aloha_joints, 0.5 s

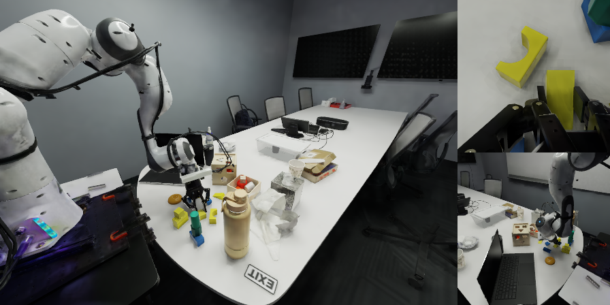R joints 26 55 -21 -123 -48 155 -23, 431 -72 20, -9 -58 -81, -99 16 -1, 34. Camera 189 -573 584, 57 69 -44, 77 -64 -1
[0.446, 0.967, -0.365, -2.151, -0.839, 2.714, -0.395, 0.39]

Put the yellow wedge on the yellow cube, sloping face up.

[0.443, 0.841, -0.366, -2.231, -0.838, 2.674, -0.440, 0.00]
